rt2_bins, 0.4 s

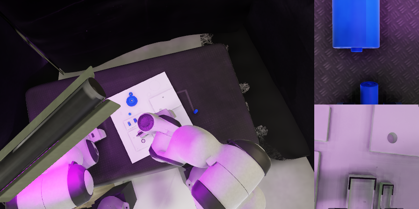R 323 -119 97, 1 -21 -98, 22 -95 21, 29. L 365 258 15, -1 0 -100, 13 -99 0, 24. Camera 194 -61 1257, 20 -7 -98, -32 -95 0

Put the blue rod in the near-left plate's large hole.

0 129 91 129 136 129 124 153 128 128 128 128 128 128 172
